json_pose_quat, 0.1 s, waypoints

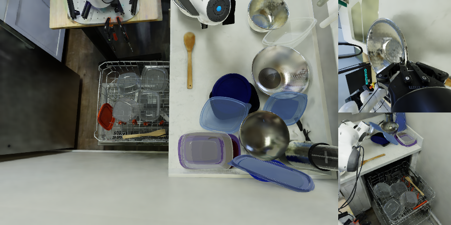R 296 530 90, -64 9 -77, 77 9 -63, 12. Camera 859 327 752, -15 2 -99, 9 100 0
{"arm": {"position": [0.296, 0.530, 0.090], "rotation": [0.280, -0.646, -0.682, 0.198], "gripper": 0.012}}

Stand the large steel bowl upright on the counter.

{"arm": {"position": [0.294, 0.528, 0.093], "rotation": [0.280, -0.647, -0.681, 0.199], "gripper": 0.000}}
